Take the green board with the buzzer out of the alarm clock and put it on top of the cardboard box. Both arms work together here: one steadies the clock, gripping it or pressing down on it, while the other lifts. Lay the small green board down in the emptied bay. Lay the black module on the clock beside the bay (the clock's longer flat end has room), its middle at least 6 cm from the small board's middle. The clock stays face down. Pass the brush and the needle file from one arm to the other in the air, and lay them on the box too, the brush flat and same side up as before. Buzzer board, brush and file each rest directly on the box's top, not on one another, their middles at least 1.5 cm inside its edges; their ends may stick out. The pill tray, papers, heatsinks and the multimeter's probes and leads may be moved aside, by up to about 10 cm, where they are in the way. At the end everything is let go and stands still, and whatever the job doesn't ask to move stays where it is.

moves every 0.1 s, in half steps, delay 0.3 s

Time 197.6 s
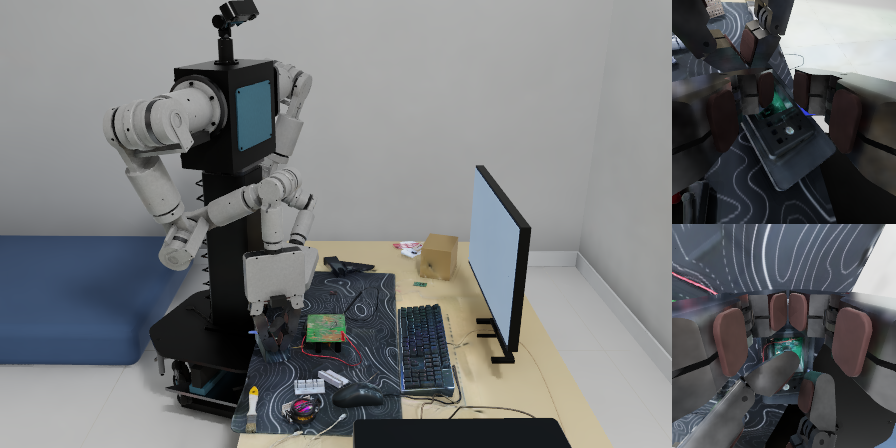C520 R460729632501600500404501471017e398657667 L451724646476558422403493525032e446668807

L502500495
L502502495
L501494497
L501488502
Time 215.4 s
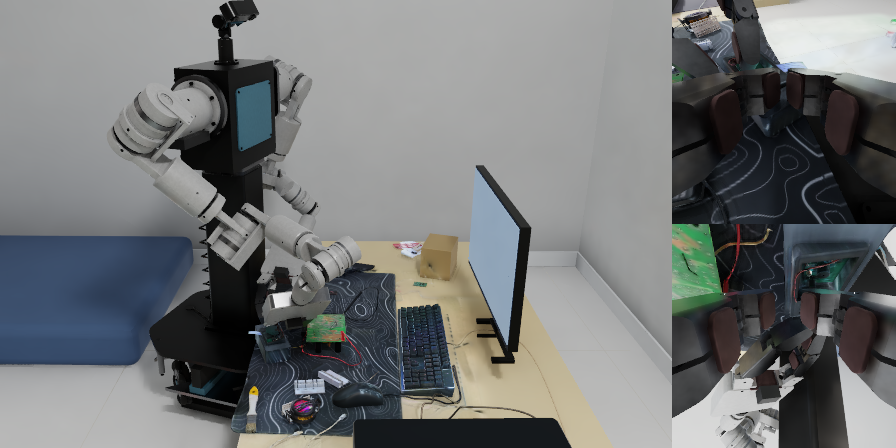C520 R462726653477568569404497471036e445642644 L449726664474547415406506532021e440667829

hold
hold
hold
hold
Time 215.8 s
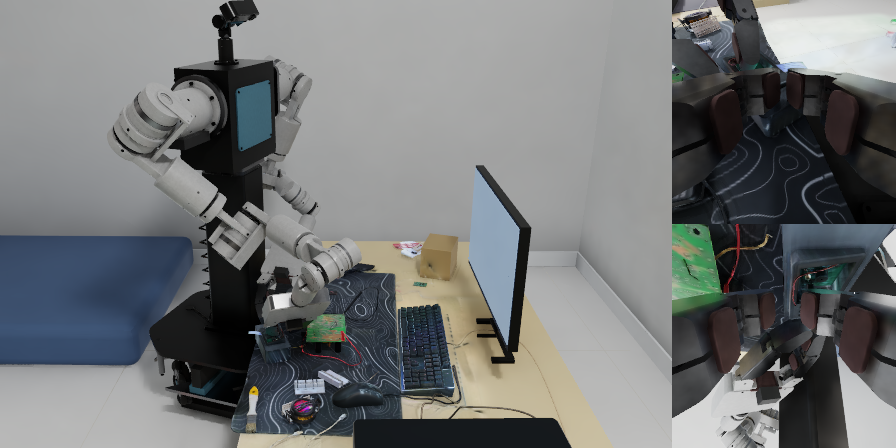C520 R462726652477568569404497471036e446642644 L449726664474547415406506532021e440667829

R502502499
R501502497
hold
R501498497497500499500
hold
R500498500496500499500
R500498500
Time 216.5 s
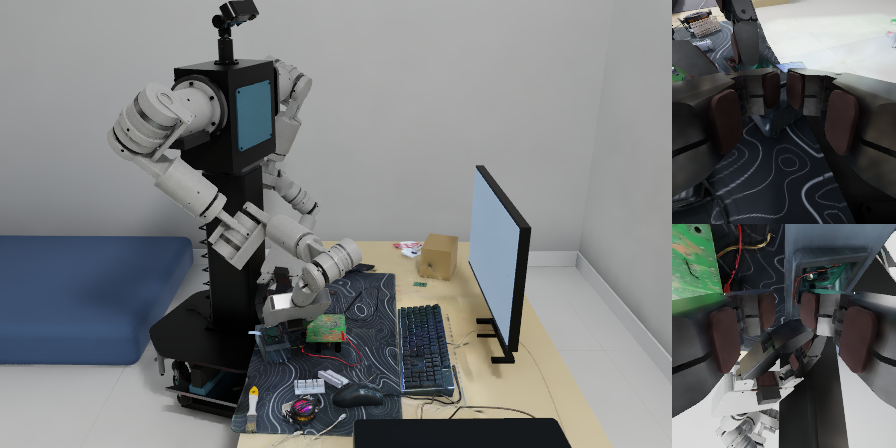C520 R462726652477568569404497471036e446642644 L449726664474547415406506532021e440667829

R500496500
R500496500497500499500
R502498499
hold
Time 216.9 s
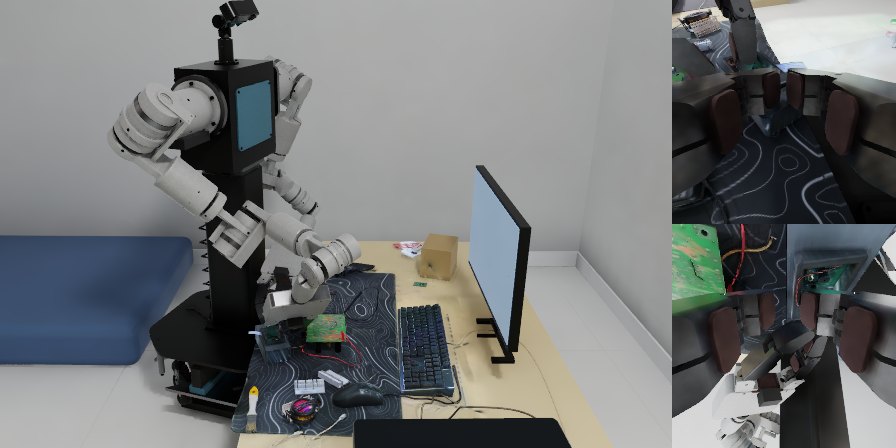C520 R463726652478570568404498471036e446641645 L449726664474547415406506532021e440667829

hold
hold
hold
R498502501
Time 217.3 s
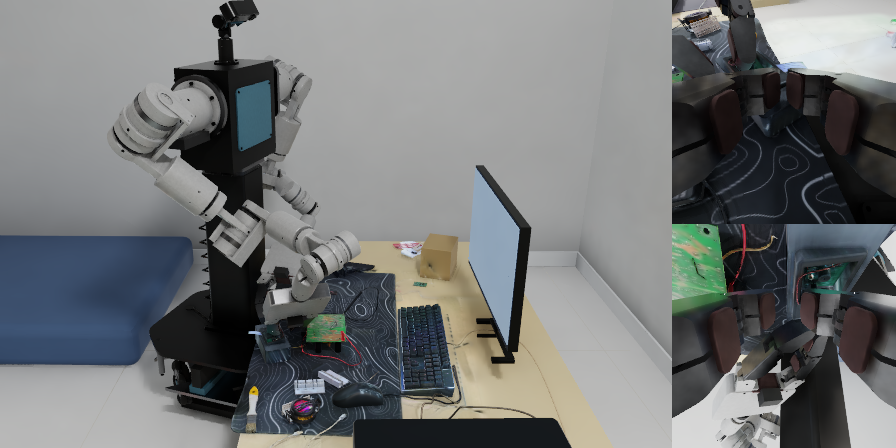C520 R463725652478571567404498471036e446641646 L449726664474547415406506532021e440667829

R497504503503500501500
R499504504
R499504504
R498504501
R499504498
R501504497
R501504497
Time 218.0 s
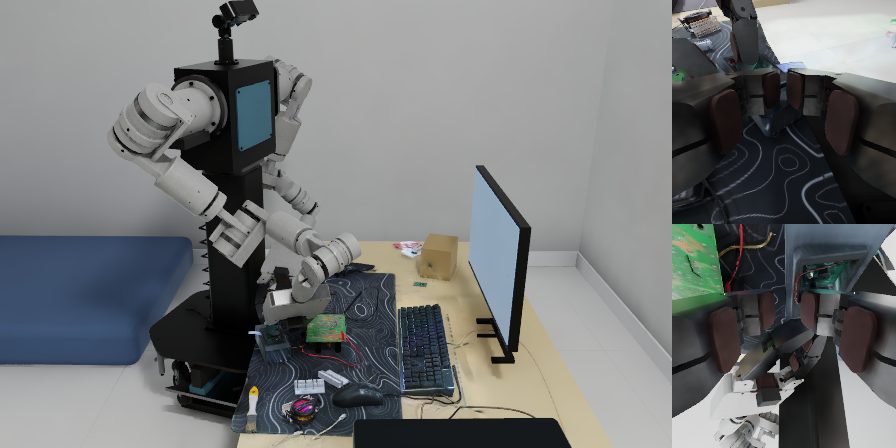C520 R462726653477570567404497471036e445641646 L449726664474547415406506532021e440667829

R501502497
R501502496
hold
hold
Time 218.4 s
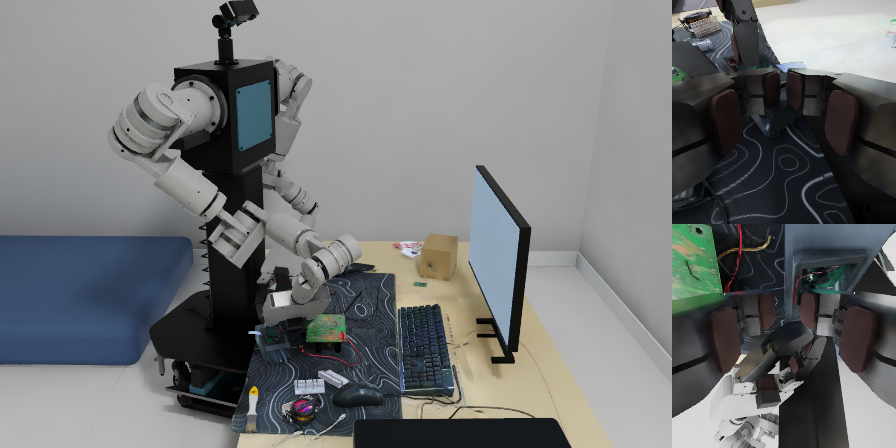C520 R462727652477570568405497470036e445641646 L449726664474547415406506532021e440667829

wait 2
R497498499493500498500 L500502500
R497498497488500496500 L500504500
R495496498483500493500
R494496496480500492500
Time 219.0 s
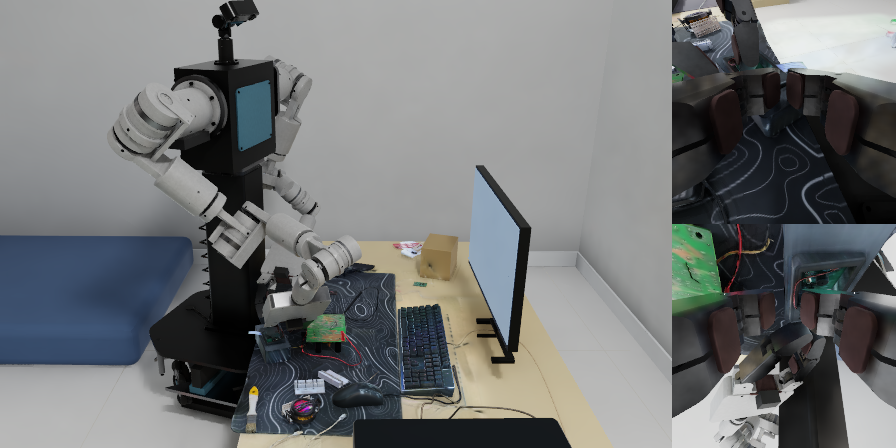C520 R463727652478571567404497471036e445642646 L449726664474547415406506532021e440667829

R499498496485498495500e468518528
R499502492489498498500
R499502492491500499500
R500502494493500498500
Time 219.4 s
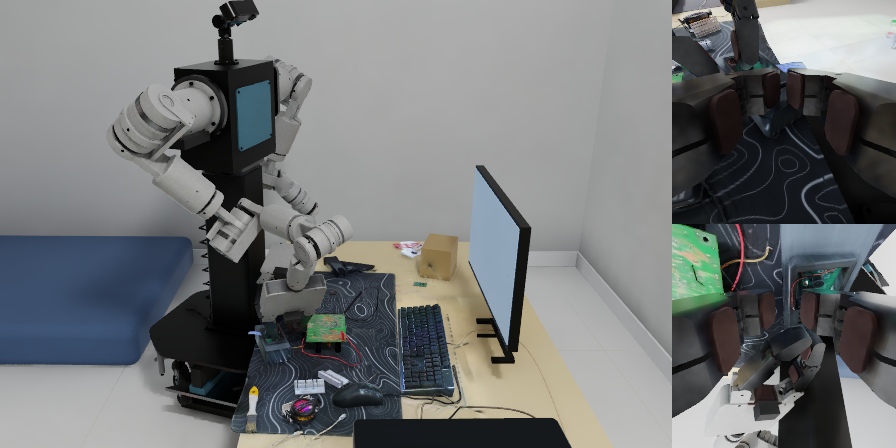C520 R462726650481579558404498472036e441642654 L449726663474546415405506532021e440667829

R501502496
hold
hold
hold
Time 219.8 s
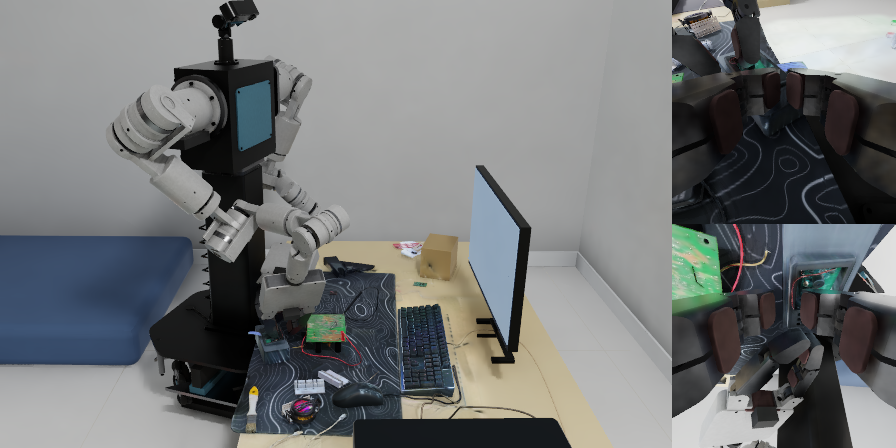C520 R462726650482582554404497471036e438644656 L449726663474546415405506532021e440668829

L500502500
L500504500
R500498500
R499496498
R499496498
R499494498
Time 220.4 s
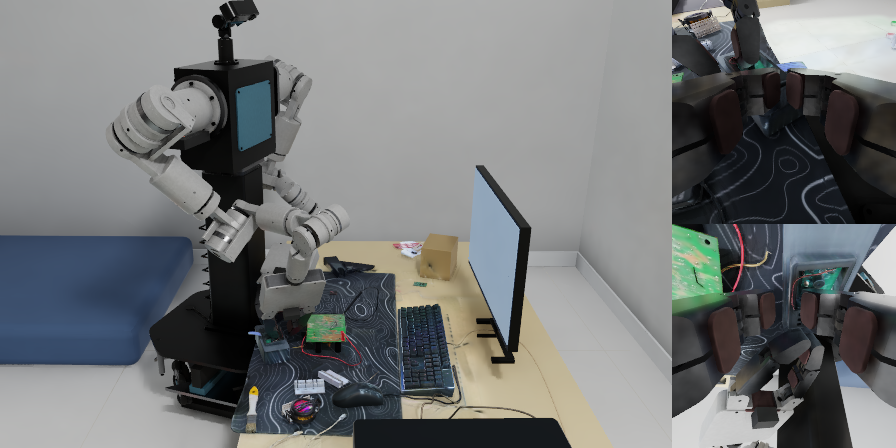C520 R462726649482583553404498471036e437644656 L449726663474546415405506532021e440668829

R501494497
R502494499
hold
hold
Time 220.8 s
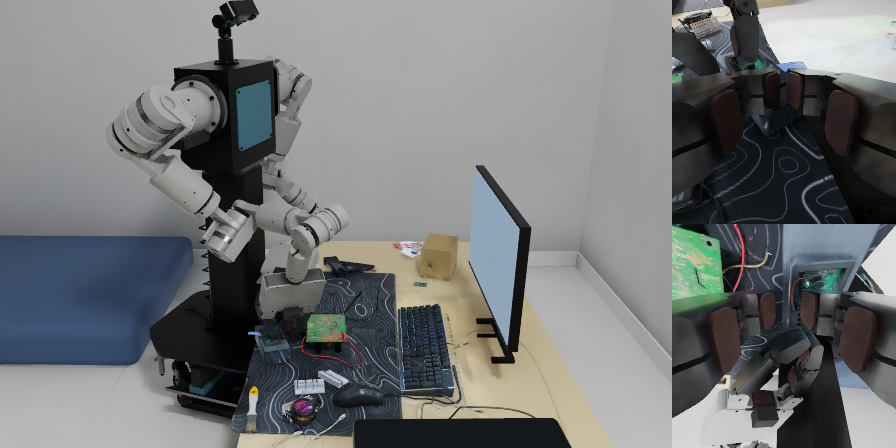C520 R462726649482583553404498471036e437644656 L449726663474546415405506532021e440668829

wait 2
R494500502
R489500506
R487502507
R487502507
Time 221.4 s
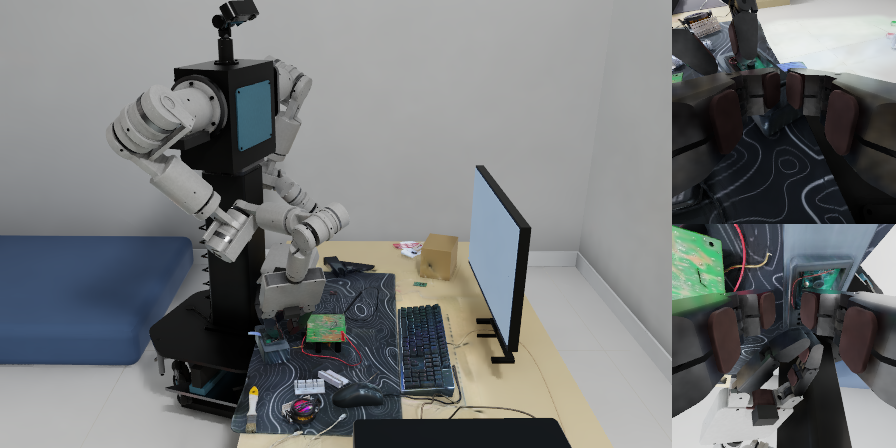C520 R462725649482583553404498471036e437644656 L449726663474546415405506532021e440668829

R493506505
R499508503
R500508500
R500508500
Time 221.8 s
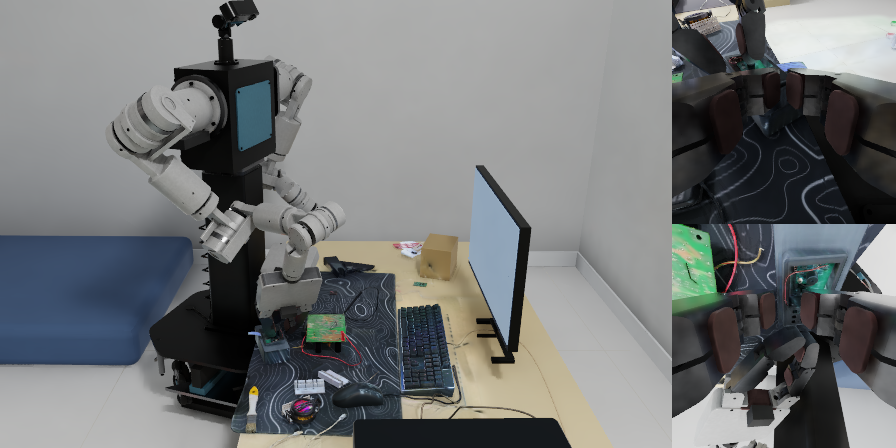C520 R460725649482583553404498471036e436645657 L449726663474546415405506532021e440668829

R498508501
R498508501
hold
hold
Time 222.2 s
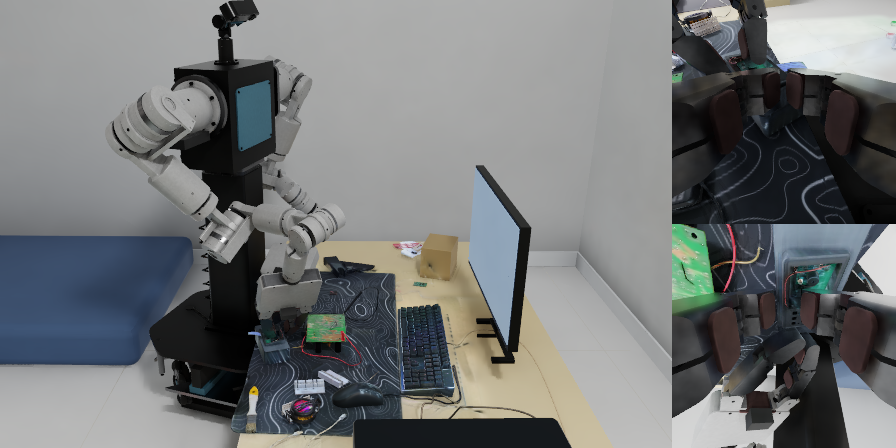C520 R460727650482583553404498471036e435646657 L449726663474546415405506532021e440668829

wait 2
R502498499
R501498497
R501498496
R502496495
R502496495
R501498497
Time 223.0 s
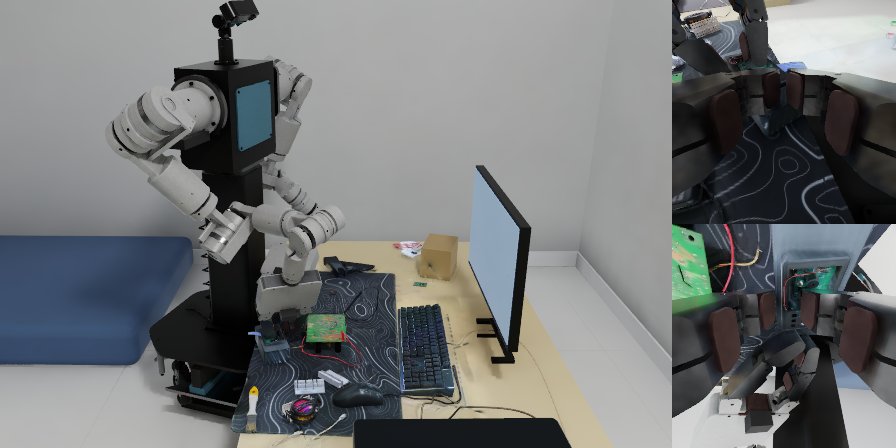C520 R460727650482583553404498471036e435646657 L449726663474546415405506532021e440668829

hold
hold
hold
hold
